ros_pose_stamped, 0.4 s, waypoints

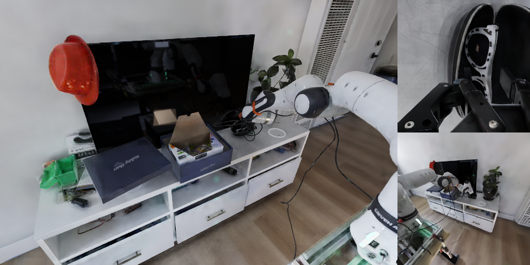R 829 -203 50, 47 -3 -88, 88 3 47, 41. Camera -36 621 743, 74 -40 -54, -47 -88 1
pose: {position: {x: 0.8287, y: -0.2029, z: 0.0500}, orientation: {x: 0.679, y: 0.693, z: 0.159, w: 0.182}}
gripper: {position: 0.0412}

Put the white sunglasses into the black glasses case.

pose: {position: {x: 0.8307, y: -0.2036, z: 0.0505}, orientation: {x: 0.678, y: 0.693, z: 0.161, w: 0.185}}
gripper: {position: 0.0407}
